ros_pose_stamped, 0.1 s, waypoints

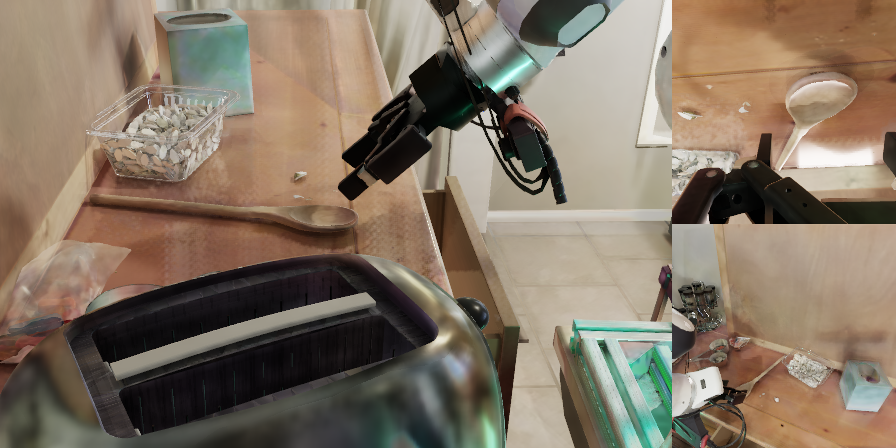R 329 -282 351, 71 -4 -71, 5 100 -1, 76. Camera 323 518 702, 2 -89 -45, -100 -3 0
pose: {position: {x: 0.3295, y: -0.2818, z: 0.3512}, orientation: {x: 0.022, y: 0.924, z: -0.012, w: 0.382}}
gripper: {position: 0.0756}

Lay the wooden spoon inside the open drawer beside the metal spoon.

pose: {position: {x: 0.3355, y: -0.2824, z: 0.3388}, orientation: {x: 0.022, y: 0.923, z: -0.011, w: 0.384}}
gripper: {position: 0.0750}
